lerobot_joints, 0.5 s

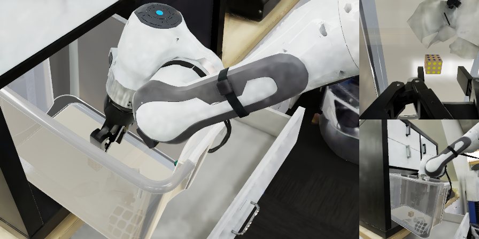R joints -19 29 22 -97 -10 144 5, 756 19 140, 34 8 -94, -2 100 7, 49. Camera 306 468 784, 39 -62 -68, -85 -53 0
{"j1.pos": -18.7, "j2.pos": 28.9, "j3.pos": 22.1, "j4.pos": -96.9, "j5.pos": -10.1, "j6.pos": 144.5, "j7.pos": 5.3, "grip.pos": 56}

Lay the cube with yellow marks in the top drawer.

{"j1.pos": -14.4, "j2.pos": 40.6, "j3.pos": 19.5, "j4.pos": -81.1, "j5.pos": -11.7, "j6.pos": 135.3, "j7.pos": 7.2, "grip.pos": 55}
